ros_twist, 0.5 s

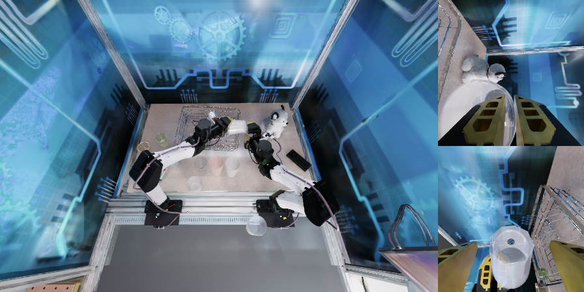R 347 -151 244, 96 28 -4, -4 0 -100, 93. L 375 -62 282, 63 -77 -8, 1 -10 100, 10. Camera -170 -1 953, 51 0 -86, 0 -100 0

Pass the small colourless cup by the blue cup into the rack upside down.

right_twist: {linear: {x: 0.034, y: 0.043, z: -0.005}, angular: {x: 0.00, y: 0.06, z: 0.02}}
right_gripper: {position: 0.093}
left_twist: {linear: {x: 0.000, y: 0.000, z: 0.000}, angular: {x: 0.00, y: 0.00, z: 0.00}}
left_gripper: {position: 0.000}
